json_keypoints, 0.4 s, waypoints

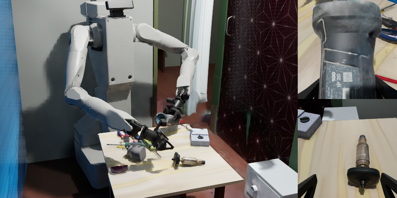R 722 2 117, 23 84 -49, 96 -26 -1, 89. L 443 170 104, 34 -75 -57, -91 -42 1, 64. Camera 1925 -765 881, -83 45 -34, 48 88 0
{"right": {"points": [694.7, -98.4, 176.1, 669.2, 16.8, 117.3, 774.3, -11.8, 116.7]}, "left": {"points": [402.8, 259.3, 172.2, 405.4, 152.1, 104.0, 481.4, 187.1, 103.3]}}

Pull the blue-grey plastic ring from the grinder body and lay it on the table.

{"right": {"points": [660.9, -101.3, 203.1, 640.4, 6.0, 146.8, 693.8, 2.6, 146.2]}, "left": {"points": [402.8, 259.3, 172.2, 423.9, 160.7, 103.8, 462.8, 178.5, 103.3]}}
